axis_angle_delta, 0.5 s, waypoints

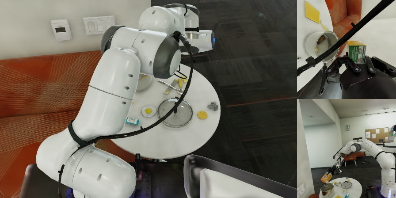R 701 -130 242, 36 84 -42, 14 39 91, 50. Camera -302 -147 1125, 62 -1 -78, -2 -100 0

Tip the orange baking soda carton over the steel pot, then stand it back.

position: 0.1 0.8 1.1; rotation: -0.91 0.41 -0.04 27.1; gripper: 1.0
